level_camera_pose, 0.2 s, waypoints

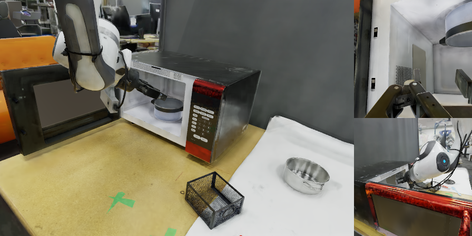R -37 264 729, 76 48 43, -49 0 87, 53. Camera 458, 4 43 90, 100 -8 0
R491566432576548543451500587053

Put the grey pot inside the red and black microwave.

R489564429578546543451501587054
